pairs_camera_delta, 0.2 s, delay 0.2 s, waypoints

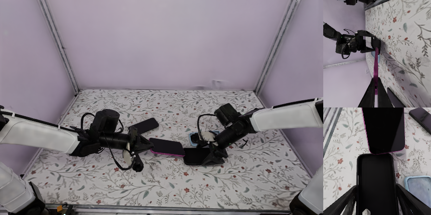R 161 189 694, -63 62 47, -5 -64 77, 75. L -43 142 643, 89 22 39, -41 77 49, 8. Camera 643, -1 -77 -64

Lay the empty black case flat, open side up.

R: position x=+2 y=+22 z=+11 rotation rx=-0.7 ry=+2.1 rz=-1.6 grip=-41 | L: position x=-60 y=+16 z=+13 rotation rx=+1.2 ry=-2.6 rz=-2.5 grip=-8
